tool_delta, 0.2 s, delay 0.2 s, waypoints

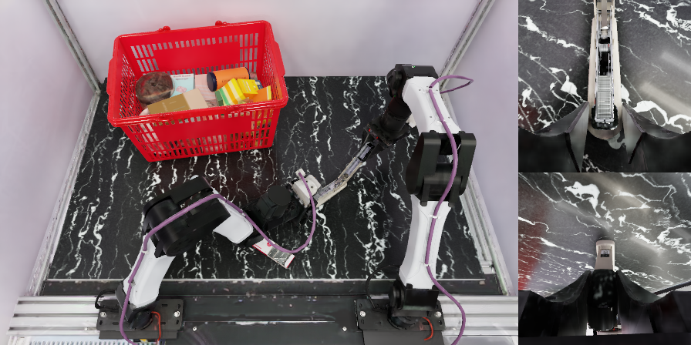R 285 857 575, -14 99 -7, 56 2 -83, 28. L 129 938 461, 76 35 55, 58 1 -81, 37. Camera 957, -1 86 51, 100 1 0

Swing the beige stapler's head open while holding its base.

R517502532497503497493 L500500500500498500463
